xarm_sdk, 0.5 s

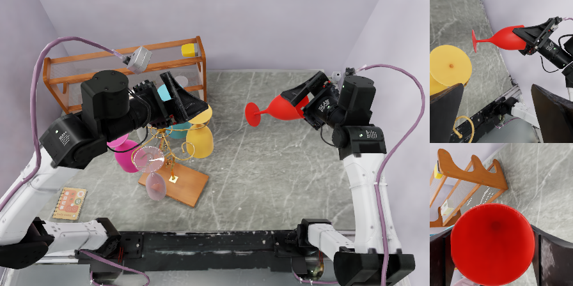R 309 -237 335, 87 28 -41, -12 -68 -72, 82. L 210 39 441, 66 -70 -25, -37 -60 71, 89. Camera -189 -3 949, 51 -2 -86, -1 -100 2
right.set_servo_cartesian([309.1, -236.7, 335.2, -119.6, -33.7, -54.6])
right.set_gripper_position(773)
left.set_servo_cartesian([209.5, 39.3, 440.8, 109.5, -41.4, 30.2])
left.set_gripper_position(840)

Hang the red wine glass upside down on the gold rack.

right.set_servo_cartesian([285.5, -229.1, 416.8, -99.3, -14.3, -70.1])
right.set_gripper_position(646)
left.set_servo_cartesian([251.9, -5.0, 470.8, 95.0, -17.6, 42.4])
left.set_gripper_position(849)
